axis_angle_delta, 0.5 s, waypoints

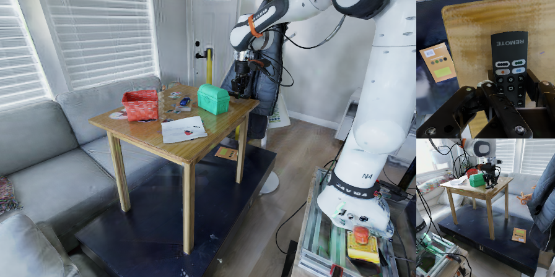R 517 -259 28, 0 2 -100, 15 99 2, 38. Camera 141 687 375, 43 -74 -51, -86 -51 2

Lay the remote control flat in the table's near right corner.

position: -1.0 0.3 -1.0; rotation: -0.89 0.37 0.29 1.2; gripper: 0.0
